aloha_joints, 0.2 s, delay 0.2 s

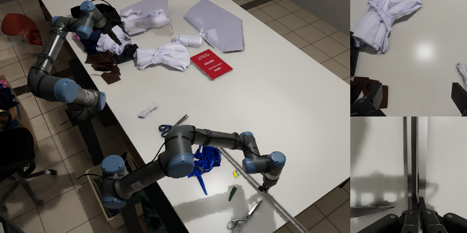R joints -116 -140 -61 -67 87 -120, 657 -782 46, 0 -6 -100, 100 7 0, 4. L joints -45 -54 -111 -86 71 41, 371 363 418, 46 -2 -89, 0 -100 2, 88. Camera -142 -1137 1566, 33 54 -77, 85 -53 0
[-0.787, -0.942, -1.943, -1.493, 1.232, 0.709, 1.00, -2.018, -2.446, -1.070, -1.177, 1.523, -2.099, 0.04]

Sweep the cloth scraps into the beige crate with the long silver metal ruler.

[-0.787, -0.942, -1.943, -1.493, 1.232, 0.709, 1.00, -2.041, -2.386, -1.179, -1.122, 1.526, -2.223, 0.00]
